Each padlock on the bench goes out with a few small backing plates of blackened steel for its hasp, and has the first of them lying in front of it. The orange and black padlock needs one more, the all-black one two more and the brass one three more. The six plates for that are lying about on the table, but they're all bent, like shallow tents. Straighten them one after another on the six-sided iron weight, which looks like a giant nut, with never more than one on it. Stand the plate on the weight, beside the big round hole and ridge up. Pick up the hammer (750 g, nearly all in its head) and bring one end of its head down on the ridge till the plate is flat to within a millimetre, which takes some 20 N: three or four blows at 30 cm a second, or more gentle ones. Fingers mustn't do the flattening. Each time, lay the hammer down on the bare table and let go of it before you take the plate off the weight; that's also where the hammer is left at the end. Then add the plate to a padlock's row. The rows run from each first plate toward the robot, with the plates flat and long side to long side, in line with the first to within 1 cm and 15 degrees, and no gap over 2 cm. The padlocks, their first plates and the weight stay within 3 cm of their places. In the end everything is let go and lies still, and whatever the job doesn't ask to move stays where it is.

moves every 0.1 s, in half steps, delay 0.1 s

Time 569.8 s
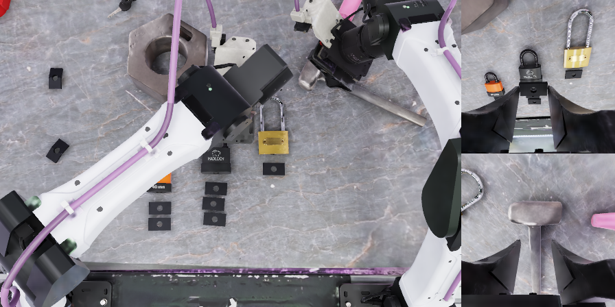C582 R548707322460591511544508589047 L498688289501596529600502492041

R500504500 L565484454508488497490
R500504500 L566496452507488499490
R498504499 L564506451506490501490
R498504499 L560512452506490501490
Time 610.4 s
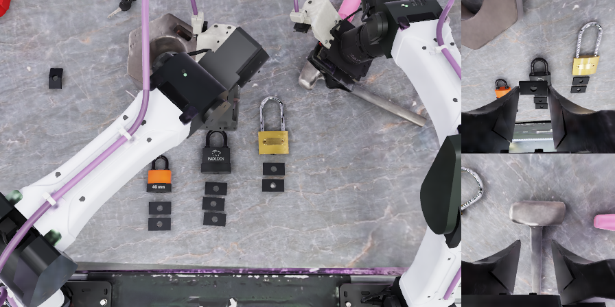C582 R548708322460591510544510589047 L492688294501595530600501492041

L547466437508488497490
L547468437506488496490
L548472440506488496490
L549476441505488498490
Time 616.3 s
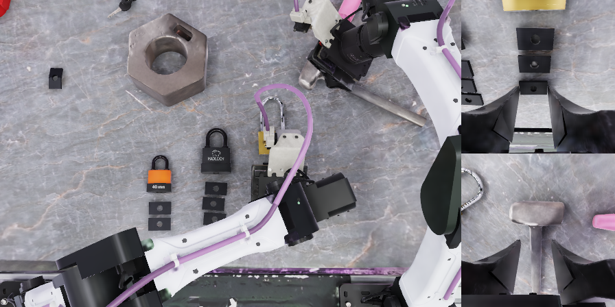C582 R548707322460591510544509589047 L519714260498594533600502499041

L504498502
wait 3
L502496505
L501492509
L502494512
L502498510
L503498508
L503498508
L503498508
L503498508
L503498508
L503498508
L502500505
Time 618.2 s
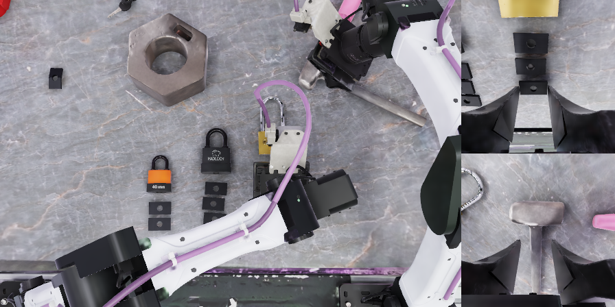C582 R548707322460591510544509589047 L520712262500594534600500500041

L496506498
L496506498
L496510498
L496516498
L496516498499500502520
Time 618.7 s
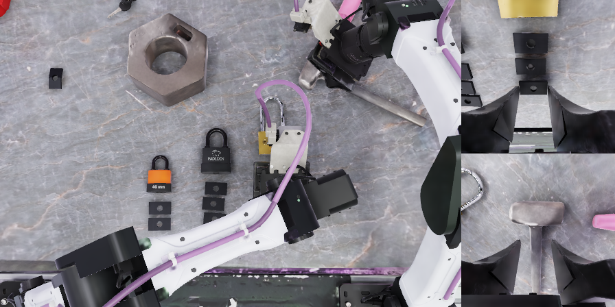C582 R548707322460591510544509589047 L520712262500594534600500499041

L496516498499500502520
L496516498499500502516
L496516498
L496516498
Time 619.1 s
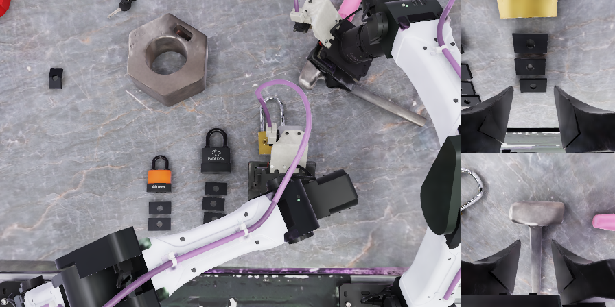C582 R548707322460591510544509589047 L521712262500594534600500499060

L494516498
L493516497
L493492497
L493466497
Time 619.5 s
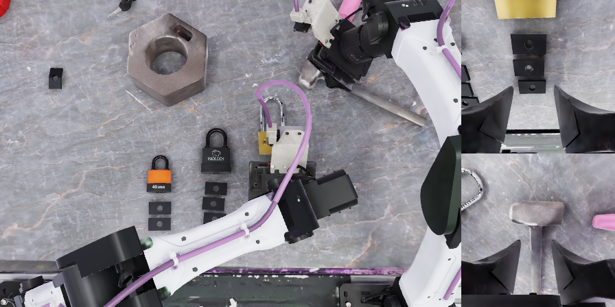C582 R548707322460591510544509589047 L521713262500594534600500499060

L491422501
L491384505
L470386520501512498500
L444400530500522496500
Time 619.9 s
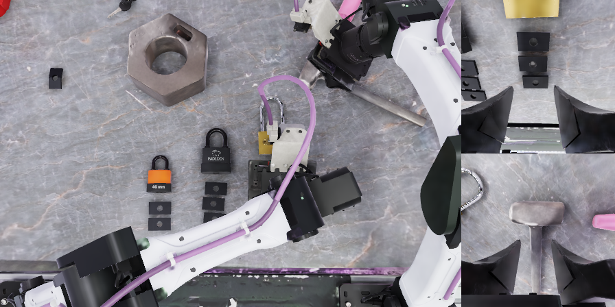C582 R548707322460591510544509589047 L520708262498594534600502499060

L424422535499530497500
L417444536499536497500
L426460536500540496500
L438468532501542494500
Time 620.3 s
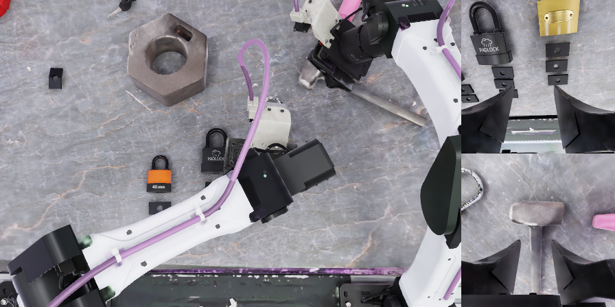C582 R548707322460591510544509589047 L509700268500594533600504491060

L443466536499544491500
L447464542503546488500
L448466541503544488500
L446466540503546488500
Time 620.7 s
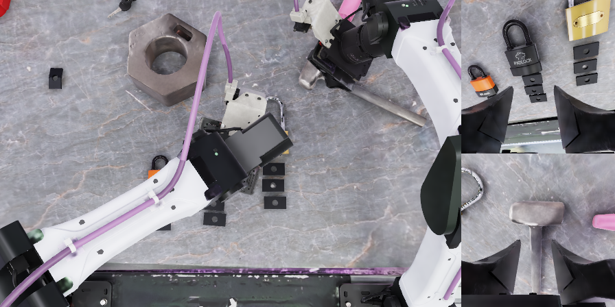C582 R548707322460591510544509589047 L495699275504595530596505472060

L447468542503546488500
L448470539503546488500
L446472540503546488500
L446472540503548488500
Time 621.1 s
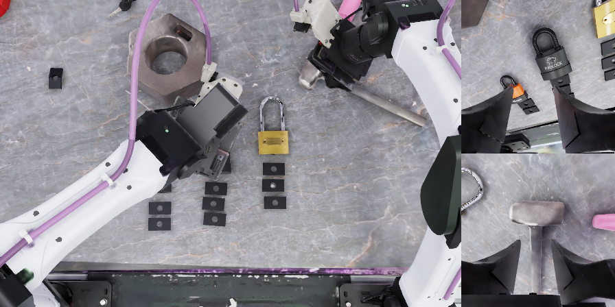C582 R548707322460591510544509589047 L483698282509596528590504457060

L448472539503548488500
L448474541505548489500
L446474540505550489500
L449476537506548487500
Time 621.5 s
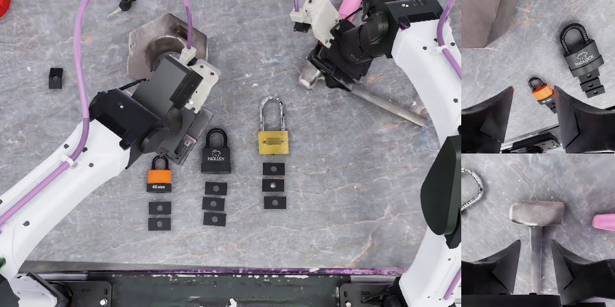C582 R548707322460591510544509589047 L471698290515596524582502442060

L447474538506548487500
L447476538505550489500
L450474535505548489500
L447476536503550488500
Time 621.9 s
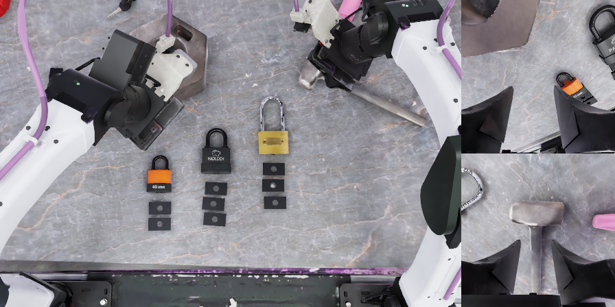C582 R548707322460591510544509589047 L461698296519596522572501431060

L448476541503550488500
L451476542503548488500
L451484542500550489500
L451486538499550491500
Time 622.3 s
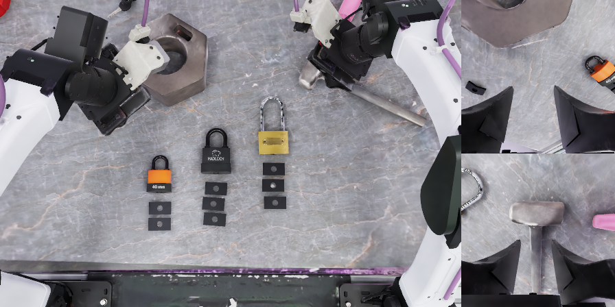C582 R548707322460591510544509589047 L447697303524595518557501418060

L454486537499548491500
L449488537500548489500
L447488536498550488500
L450490535498548488500
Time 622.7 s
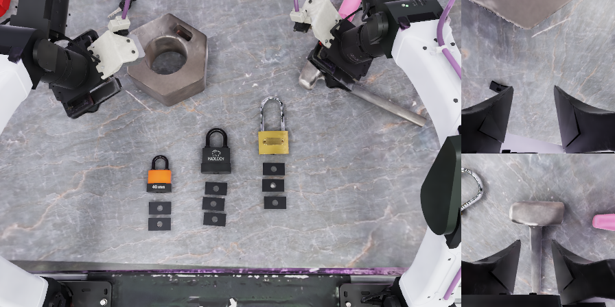C582 R548707322460591510544509589047 L437697310526596513543500410060

L448492534498548488500
L452494531498548488500
L454494530498546488500
L456510527498546488500
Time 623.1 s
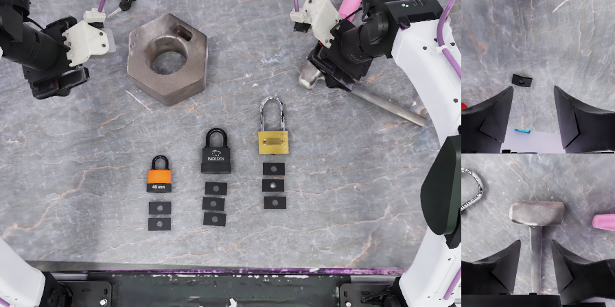C582 R548707322460591510544509589047 L424699318529596507523500403060

L463522521497546488500
L473526517497544488500
L494530508497532488500
L511526500498522488500
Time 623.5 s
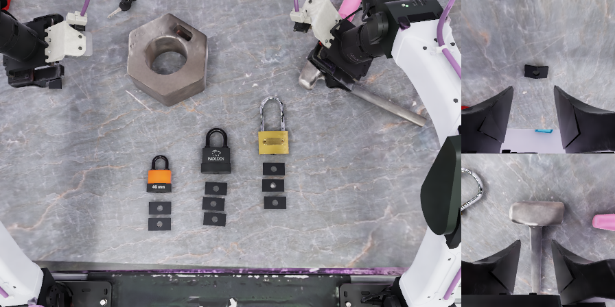C582 R548707322460591510544509589047 L414705323530596500505499400060

L521522496501512487500
L523520497501508487500
L524524495498504488500
L522514499500502489500
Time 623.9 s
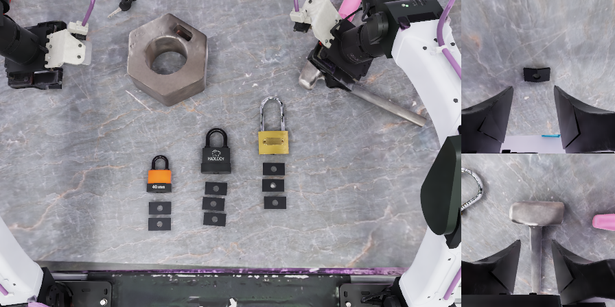C582 R548707322460591510544509589047 L413709323530595498498498400060

L522514499500500489500
L523514497498500488500
L521516496498500488500
L521518496498500488500
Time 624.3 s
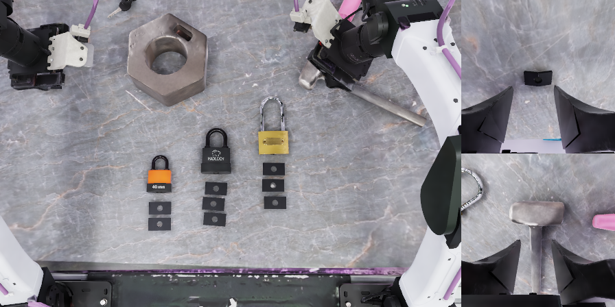C582 R548707322460591510544509589047 L413712324530595498498499400060

L522516494498500488500
L522508494498500488500
L521502496498500488500
L521500496498500488500
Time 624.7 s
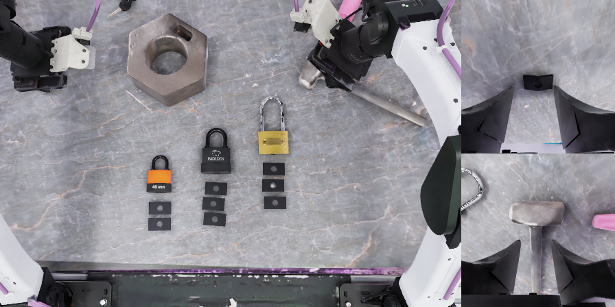C582 R548707322460591510544509589047 L413714324530595499498499400060

L522500494498500488500
L522500494498502488500
L520500493498502490500
L515498496497500492500
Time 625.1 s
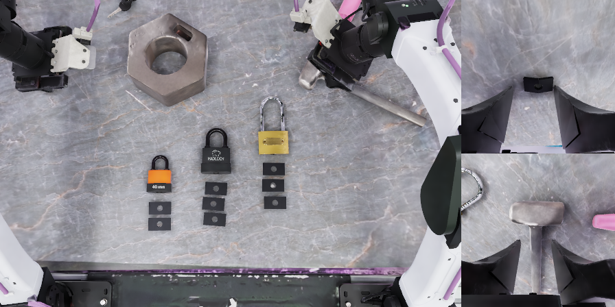C582 R548707322460591510544509589047 L414714324532595499498499400060

L511498496
L507498494
L503496497
L501494498
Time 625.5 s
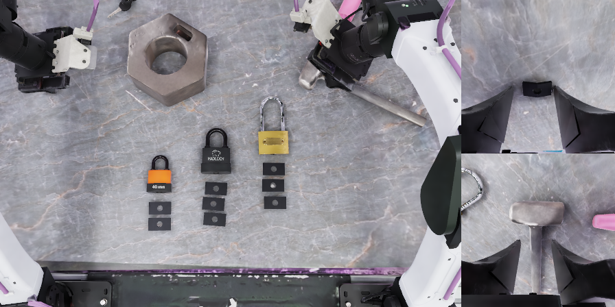C582 R548707322460591510544509589047 L416715323535594498498498400060

L499494502
L498494504
L498496506
L498496506
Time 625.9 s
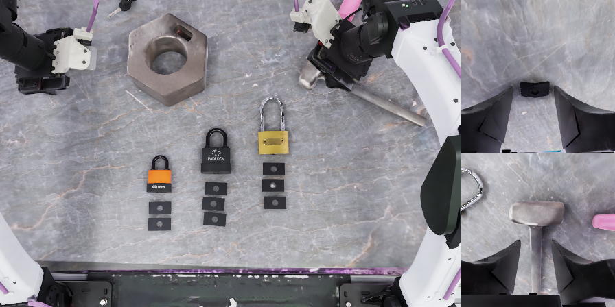C582 R548707322460591510544509589047 L416715322535594497498497400060

L498496506
L498498504
hold
hold
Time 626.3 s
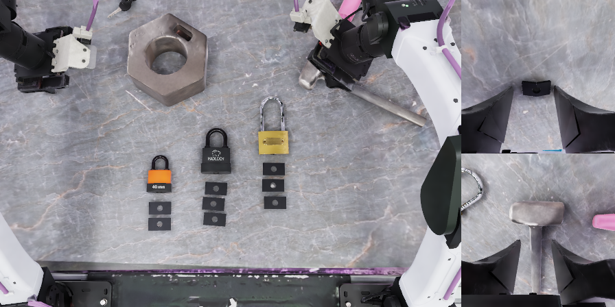C582 R548707322460591510544509589047 L416714323535594497498498400060

hold
L499504497
L498510495
L498510495
L498512495
L501512494502502501473
L501512494500502500473
L501510494500500500481
L498508495500500500491
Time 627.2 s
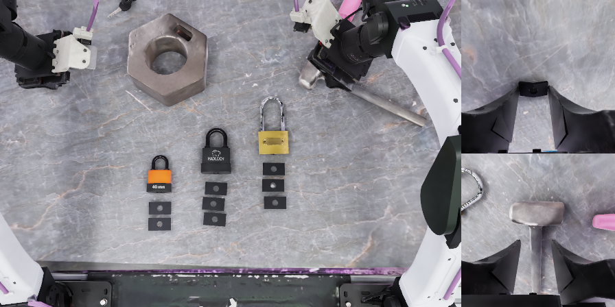C582 R548707322460591510544509589047 L416714323535594498498498400042

L500508496500500500491
L501508494499500502491
L505488493
L508466492
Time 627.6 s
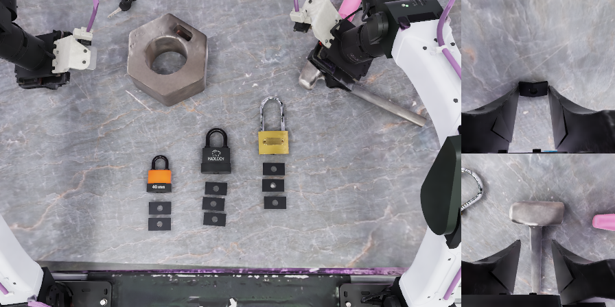C582 R548707322460591510544509589047 L416714323535594498498499400043

L518446493497484501490
L529424493497468501490
L545408496500454500490
L553396499504446502490
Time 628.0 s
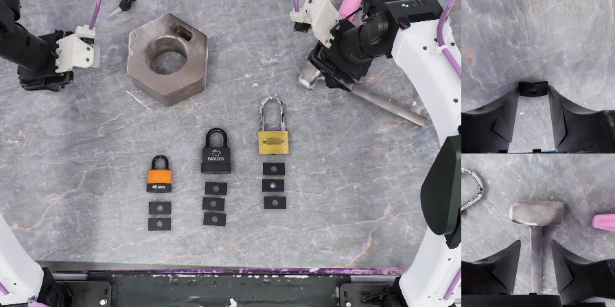C582 R548707322460591510544509589047 L418712322535594498504496400043

L556398496504440502490
L559412495502436501490
L558424497502434501490
L559430499504434502490
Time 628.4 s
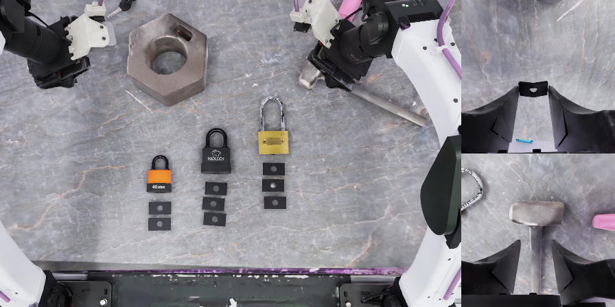C582 R548707322460591510544509589047 L428701320534594506528496404043

L560430502506432502490
L561428505507432503490
L562428507507432503490
L561430509507430503490
